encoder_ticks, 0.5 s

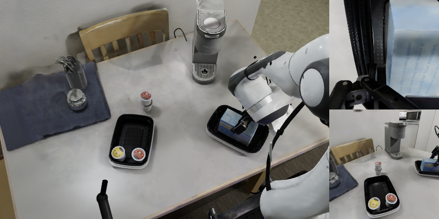R joints -46 13 29 -150 62 169 -110, 425 -132 74, 29 19 -94, -51 86 2, 84. Camera -49 413 1159, 50 -25 -83, -45 -89 0
1523,2196,2380,338,2751,3966,797,84

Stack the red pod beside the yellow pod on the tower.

1571,2043,2384,281,2605,3885,991,74
